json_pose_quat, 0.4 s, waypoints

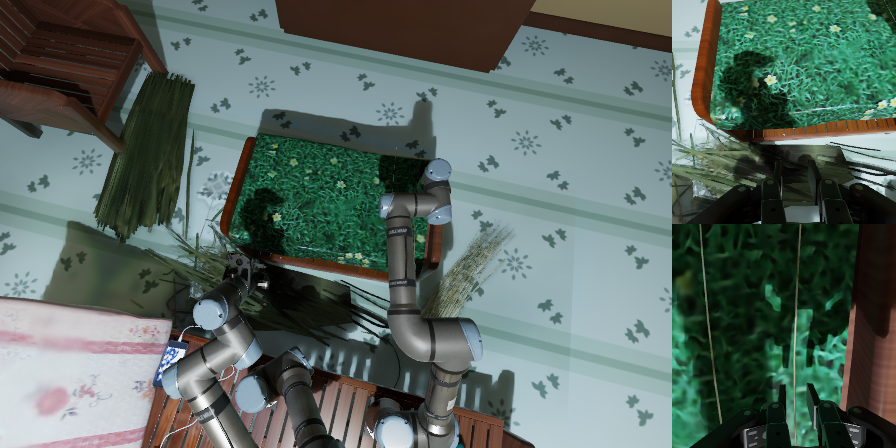R 790 -174 426, -1 0 -100, 13 -99 0, 23. L 370 301 625, 48 1 -88, 0 -100 -1, 28. Camera 238 12 1696, 30 8 -95, 24 -97 0
{"right": {"position": [0.790, -0.174, 0.426], "rotation": [0.002, 0.998, 0.063, -0.003], "gripper": 0.023}, "left": {"position": [0.370, 0.301, 0.625], "rotation": [0.004, -0.969, 0.000, -0.246], "gripper": 0.028}}

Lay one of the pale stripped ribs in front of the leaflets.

{"right": {"position": [0.790, -0.174, 0.392], "rotation": [0.002, 0.998, 0.063, -0.002], "gripper": 0.021}, "left": {"rotation": [0.005, -0.969, 0.000, -0.247], "gripper": 0.029}}
